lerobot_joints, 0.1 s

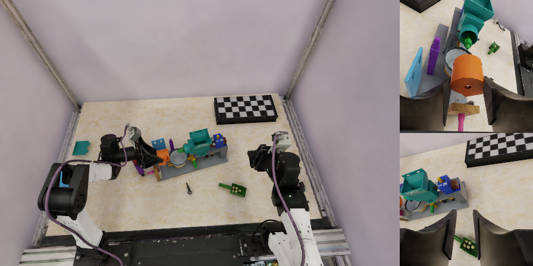R joints -3 37 31 -10 -14 14, 283 -271 227, 94 20 -29, 10 -95 -31, 30. L joints -7 104 43 45 69 -9, 347 100 131, 22 -97 -11, -87 -24 42, 53. Camera -131 -43 983, 56 -3 -83, -6 -100 0
{"right_j1.pos": -3.1, "right_j2.pos": 37.2, "right_j3.pos": 31.3, "right_j4.pos": -10.5, "right_j5.pos": -14.0, "right_j6.pos": 13.9, "right_grip.pos": 34, "left_j1.pos": -7.1, "left_j2.pos": 103.7, "left_j3.pos": 42.7, "left_j4.pos": 44.7, "left_j5.pos": 68.9, "left_j6.pos": -9.0, "left_grip.pos": 59}

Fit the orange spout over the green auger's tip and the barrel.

{"right_j1.pos": -3.1, "right_j2.pos": 37.2, "right_j3.pos": 31.3, "right_j4.pos": -10.5, "right_j5.pos": -14.0, "right_j6.pos": 13.9, "right_grip.pos": 34, "left_j1.pos": -8.6, "left_j2.pos": 107.7, "left_j3.pos": 40.5, "left_j4.pos": 65.7, "left_j5.pos": 67.2, "left_j6.pos": -19.6, "left_grip.pos": 13}
